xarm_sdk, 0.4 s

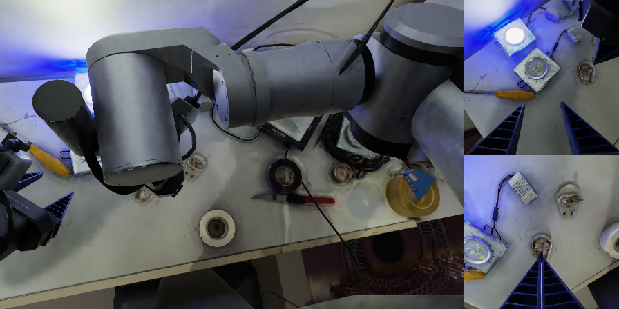R 232 37 61, 0 0 -100, -70 -71 0, 4. L 237 174 94, 48 -41 -78, -65 -76 0, 54. Camera 135 6 623, 20 -20 -96, -17 -97 17
right.set_servo_cartesian([231.9, 36.6, 61.3, 180.0, -0.2, -44.5])
right.set_gripper_position(29)
left.set_servo_cartesian([236.8, 173.8, 94.4, -179.9, -39.1, -40.9])
left.set_gripper_position(444)

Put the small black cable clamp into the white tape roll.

right.set_servo_cartesian([198.7, -0.3, 61.4, 179.8, 0.2, -44.6])
right.set_gripper_position(0)
left.set_servo_cartesian([236.7, 173.7, 94.3, -179.9, -39.0, -40.9])
left.set_gripper_position(446)
